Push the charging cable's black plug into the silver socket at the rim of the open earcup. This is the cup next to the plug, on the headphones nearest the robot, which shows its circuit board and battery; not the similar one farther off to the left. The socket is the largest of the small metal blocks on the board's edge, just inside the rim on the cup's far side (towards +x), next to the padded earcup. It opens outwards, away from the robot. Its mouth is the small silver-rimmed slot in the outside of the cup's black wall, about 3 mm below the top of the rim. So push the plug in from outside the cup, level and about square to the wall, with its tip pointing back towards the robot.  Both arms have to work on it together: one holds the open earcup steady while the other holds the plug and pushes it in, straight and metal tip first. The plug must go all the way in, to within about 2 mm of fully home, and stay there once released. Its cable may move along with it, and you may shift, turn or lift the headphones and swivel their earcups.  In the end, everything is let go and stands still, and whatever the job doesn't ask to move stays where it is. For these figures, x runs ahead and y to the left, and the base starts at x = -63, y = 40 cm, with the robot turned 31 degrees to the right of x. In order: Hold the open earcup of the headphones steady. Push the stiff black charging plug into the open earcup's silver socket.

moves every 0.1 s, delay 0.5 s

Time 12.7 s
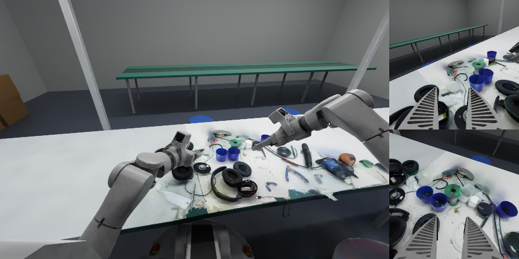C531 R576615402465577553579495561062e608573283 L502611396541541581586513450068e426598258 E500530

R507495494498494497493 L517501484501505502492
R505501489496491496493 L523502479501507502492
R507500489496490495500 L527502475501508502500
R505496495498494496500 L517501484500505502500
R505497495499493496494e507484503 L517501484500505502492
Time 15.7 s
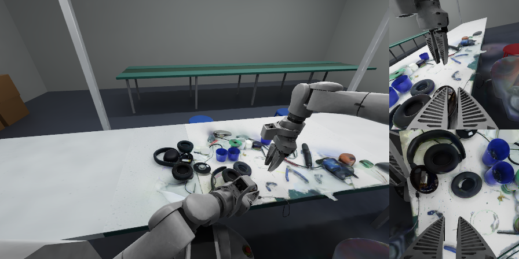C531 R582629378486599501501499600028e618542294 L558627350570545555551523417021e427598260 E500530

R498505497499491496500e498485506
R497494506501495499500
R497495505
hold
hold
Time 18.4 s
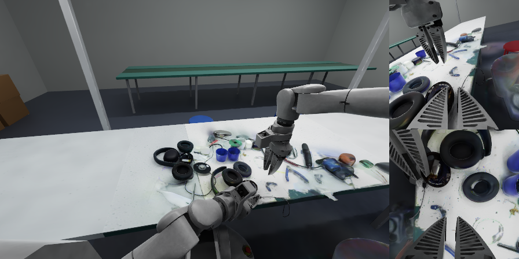C531 R581632377498600497478502598023e616536299 L561636353571545555549525417021e428598262 E500530

L500500500500500500488
L501500500500500500491
L500500500
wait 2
L497500496500504500497
L493500493500509500497
L490500493501511500497
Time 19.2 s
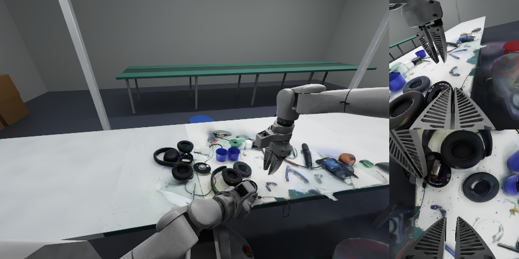C531 R581632377498600497478502598023e616536299 L561636353571545555549525417005e428598262 E500530

L489500494501510501497
L489500494501510501497
L489499494500510500497
L489500495501509500497
L490500497501508500497
L492500497500507500497
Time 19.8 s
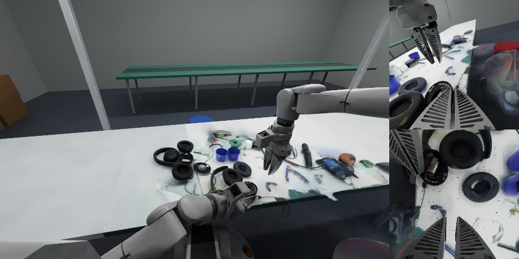C531 R581632377498600497478502598023e616536299 L559636350577544546539524411004e422595264 E500530

L493500498501506501497
L493500498501505501497
L493499497500505500497
L494499498500505500497
L497500500
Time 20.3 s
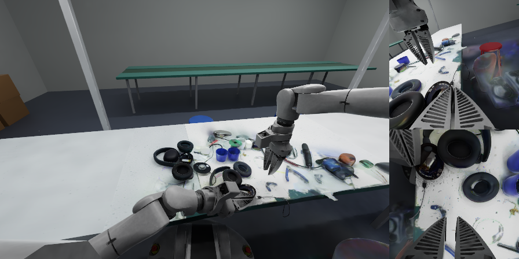C531 R581632377498600497478502598023e616536299 L554636346583544533524524406004e414590268 E500530

L498500502
hold
hold
hold
R492500487500501500500
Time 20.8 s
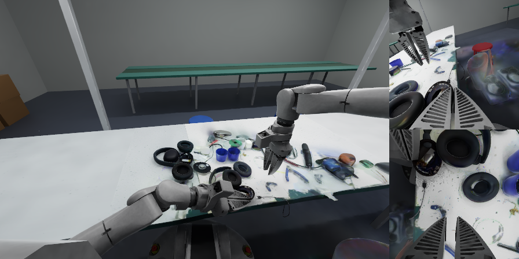C531 R581632377498600497478502598023e616536299 L552636344586545526516524404004e411587271 E500530

R485501475500502500500
R485501472500503500500
R485501471500504500500e509488492
R484502471500504500500e507487493
R485496480502503499500
R491498487
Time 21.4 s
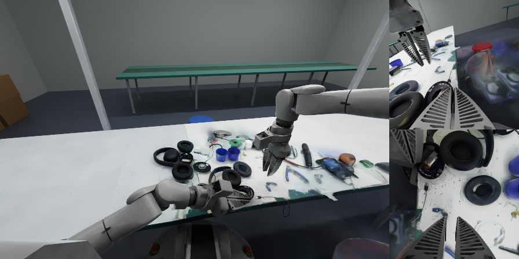C531 R578633373498600497478502598023e617535298 L552636345586545525515525404004e410587271 E500530

R494504487
R494507488e501494499
R494508487500502500500e501493500
R496500497
R498502498500501500496
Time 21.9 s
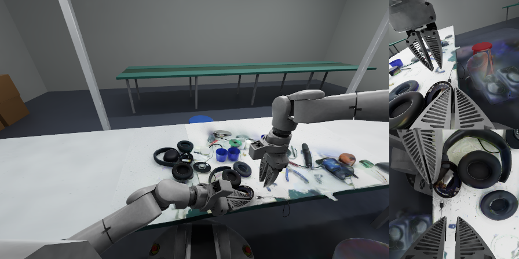C531 R570634360498600498483502598023e620532294 L551636345586545525515525404004e410587271 E500530

R499506496
R499508496
R500508495e500496501
R499508494e500495501
R498503500
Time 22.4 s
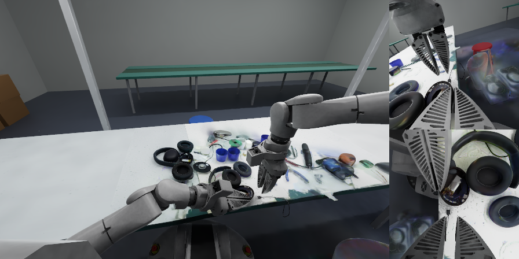C531 R567636355498600498484502599022e621531294 L551636345586545525515525404004e410587271 E500530

R499504498
R500503498
R501502498
R501502498
R501502498
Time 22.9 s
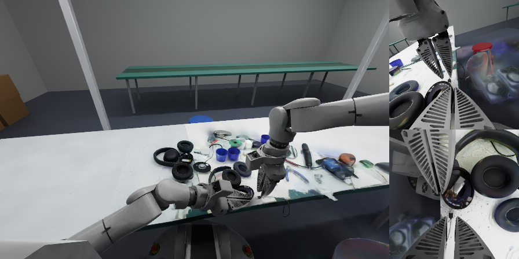C531 R566640353498600497485502599019e620530294 L551636345586545525515525404004e410587271 E500530

R501502498
R501502498
hold
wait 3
R501503500
R501506499
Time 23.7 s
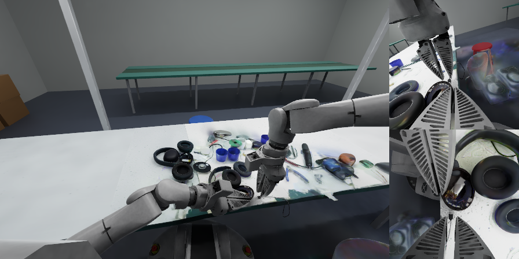C531 R566640353498600498485502599019e620530294 L551636345586545525515525404004e410587271 E500530

R501506499
R501506500
R501507500501501500500
R501507499
R502504498
R501502499
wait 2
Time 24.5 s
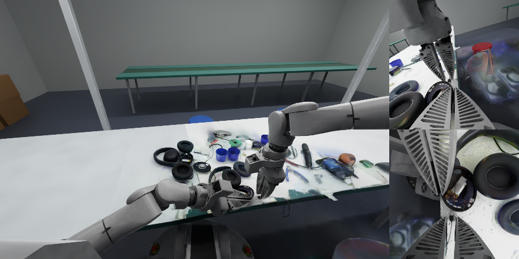C531 R566643353498600498485502599019e620531294 L551636345586545525515525404004e410587271 E500530

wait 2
R501500501500500500495
R501500501500500500495
R501500500500500500495
R500500500500500500495
R500500500500500500495
R500500500500500500495
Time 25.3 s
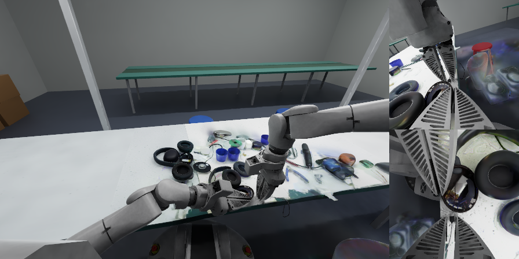C531 R566644352498600498486501599018e620532294 L551636345586545525515525404004e410587271 E500530

R500500500500500500495
R500500500500500500495
R500500500500500500507
hold
hold
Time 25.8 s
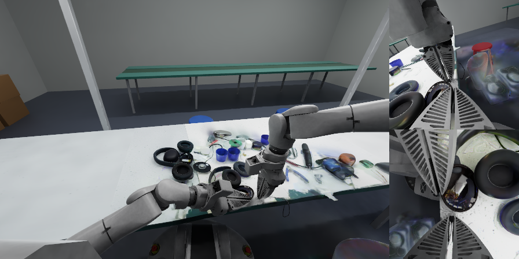C531 R566644353498600498486501599008e620532294 L551636345586545525515525404004e410587271 E500530

hold
R503491502501493501504
R506483505503486502500
R505483511505483502500
R502488515506482503500
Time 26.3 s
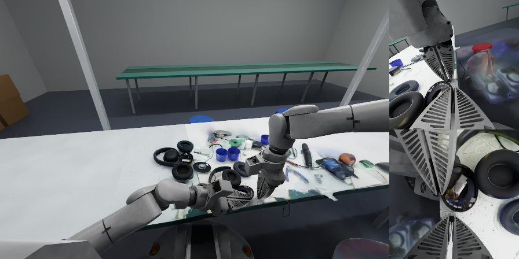C531 R566644353498600498486501599008e621532293 L551636345586545525515525404004e410587271 E500530

R499493515505481503500
R500495516505481503500
R500496516505481503500
R500497516505481503500
R499497516505481502500
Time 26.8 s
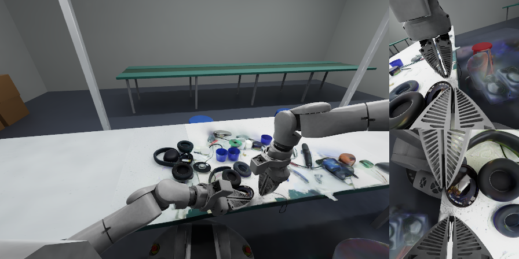C531 R568640355495600502467497594008e624530289 L551636345586545525515525404004e410587271 E500530

R498497516505481502500
R496498515505481503500
R494498514504481503500
R491499513503480502500
R488499513502480502500
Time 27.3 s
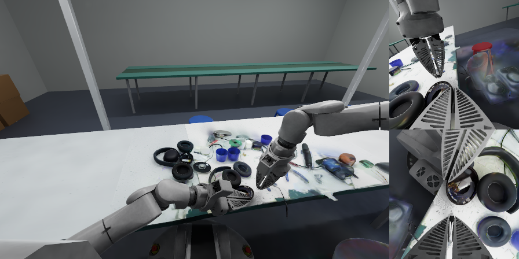C531 R567639361489599508437487577008e625530286 L551636345586545525515525404004e410587271 E500530

R483499510500480501500
R481499508500481500500
R485499506500487500500
R488500503500490501500
R488499503500491501500
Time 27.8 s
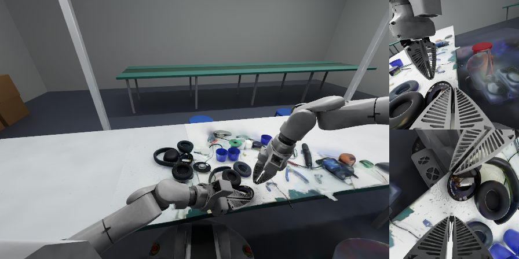C531 R565639367482598509416480550008e623530290 L551636345586545525515525404004e410587271 E500530

R488499502499492500500
R490499503500493500500
R492499500501496500500
R494499497
R495498497
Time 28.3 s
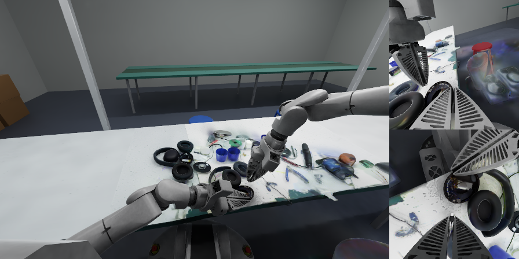C531 R559639370479598504406479528008e617530299 L551636345586545525515525404004e410587271 E500530

R496498498
R497498500
R499497501
R500497502
R500498503
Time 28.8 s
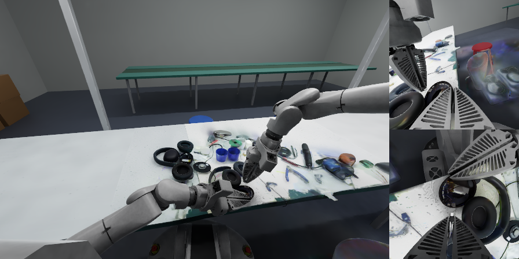C531 R555639368479598501404479520008e614530302 L551636345586545525515525404004e410587271 E500530

R500498503
R500498503
R500498502
hold
hold
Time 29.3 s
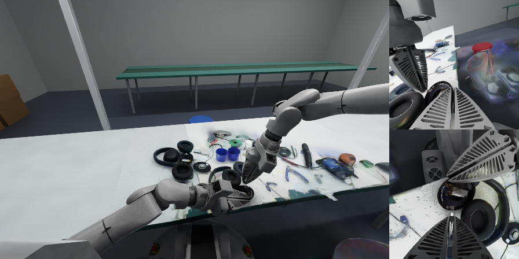C531 R554639367479598502404479520008e615530301 L551636345586545525515525404004e410587271 E500530

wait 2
R499500499498499497500
R499500499497499494500
R499500499497499492500
R500501499497499492500
R500500500497499492500
R500501500497499492500
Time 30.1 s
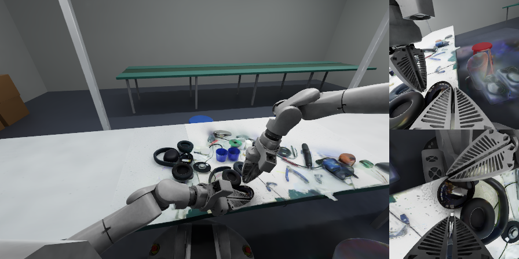C531 R554639368480598502404480521008e614530302 L551636345586545525515525404004e410587271 E500530

R499501499497499492500
R499501497498499492500
R499501496499499496500
R498500495
R499500493
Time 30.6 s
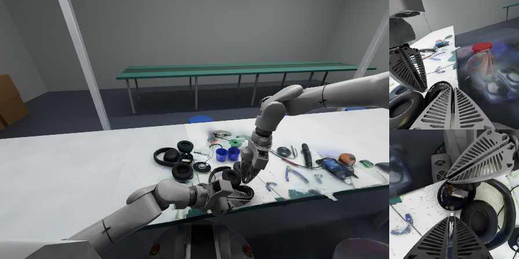C531 R554639367492600495402493520008e608528308 L551636345586545525515525404004e410587271 E500530

R499500493
R500501495e500493500
R500501498e499493501
hold
hold
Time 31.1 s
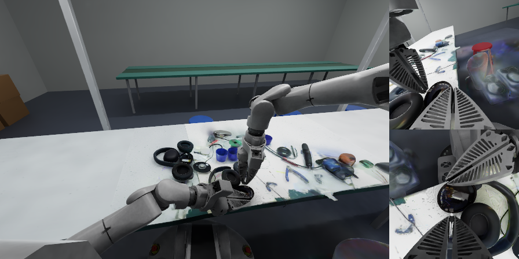C531 R553639365500600493402501519008e603527311 L551636345586545525515525404004e410587271 E500530

hold
hold
R500500499500500500514
R500500499500500500509
R500500500500500500505
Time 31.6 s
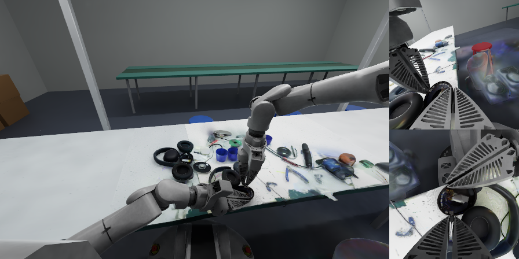C531 R553639364500600493402502519008e604525311 L552636345586545525515525404004e410587271 E500530

hold
hold
hold
R501493502
R501485503
R506479504500505499500 L500500500500500500515
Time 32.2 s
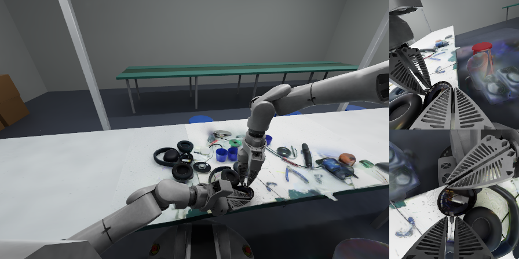C531 R553639364500600493402502519017e604525311 L551636345586545525515525404004e410587271 E500530

R510476505501509499500 L500500500500500500515
R516472505503514499506 L499493498500500500512
R520470505503517499506e517474485 L497487496
R514480504502511499500e509478491 L498491495
R512476508503511499505 L496492494
R515472505503515500500 L493488494
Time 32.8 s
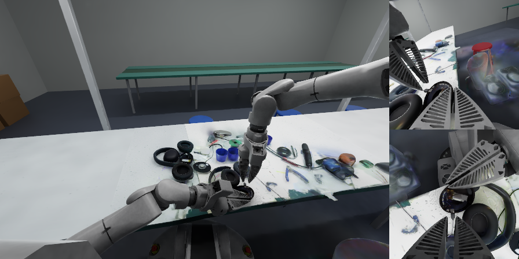C531 R554633365500600492403502524017e605522310 L551636345586545525515525404010e410587271 E500530

R513480504502511499500 L495492494
R505492502501504500500e500485497 L492490494
Re496485501 L488485494
R498495504 L488485494
R498496502 L494494494
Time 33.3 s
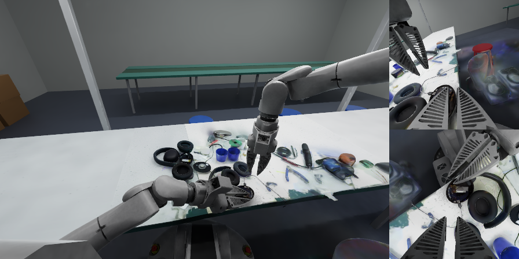C531 R561622366500600496411502546023e611514305 L550631345586544526516525405016e408586270 E500530

L495495495
L494493496
Re495488502 L494493496
Re495487502 L495495496
R499496504 L496496496
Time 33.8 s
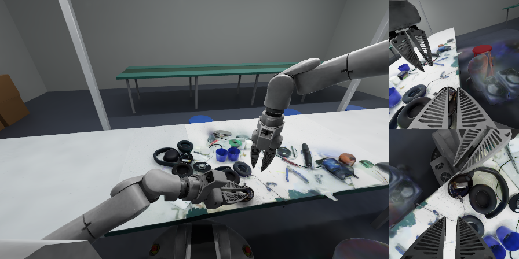C531 R564619367500600497415502552024e612508303 L545624343586544526516525405016e404583269 E500530

L496496496
L496496496
L496496496
Re496490501 L498498496
Re496491501 L499500497
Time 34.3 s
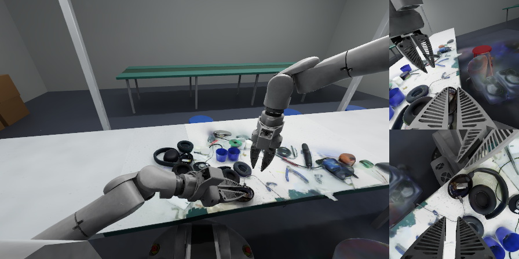C531 R564618367500600497414502552024e611506303 L542620343586544526516525405016e401581268 E500530

R500498502 L500501497
L500501498
L501501497
L501501497
L500501498
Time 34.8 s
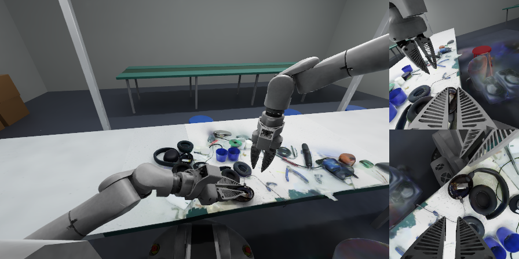C531 R564619367500600497415502552024e611504303 L541618342586544526516525405016e400580267 E500530

hold
hold
hold
hold
hold
hold
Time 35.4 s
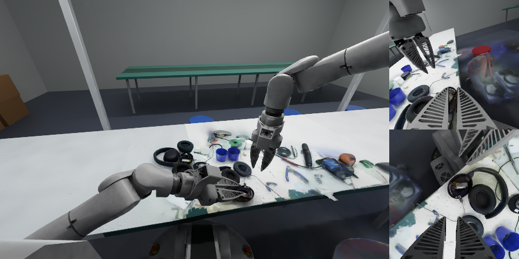C531 R564618367500600497415502552024e610503303 L541618342586545526515525404016e400580267 E500530

hold
hold
hold
hold
hold
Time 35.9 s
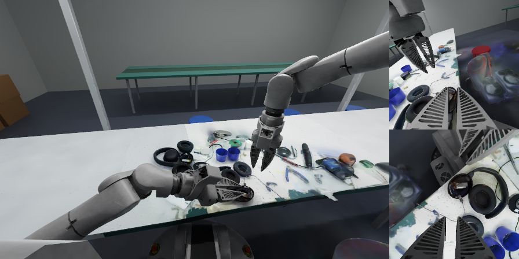C531 R564618367500600497415502552024e610503303 L541618342586545525515525404016e400580267 E500530

hold
hold
hold
hold
hold
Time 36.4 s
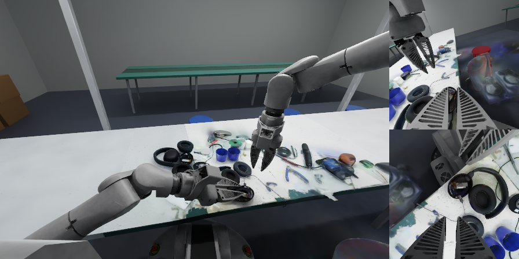C531 R564618367500600497415502552024e610503303 L541618342586545525515525404016e400580267 E500530

done
